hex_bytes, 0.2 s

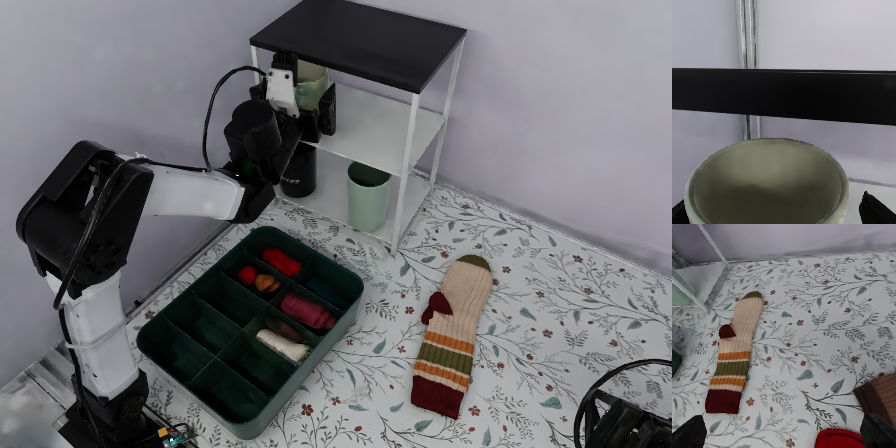R 330 549 218, 5 54 84, 93 29 -24, 95. L -53 458 736, 30 -17 94, 95 -1 -30, 94. Camera 755, 0 73 68, 100 0 0

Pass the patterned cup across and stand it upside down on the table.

800800800800800800000804803804800800800706
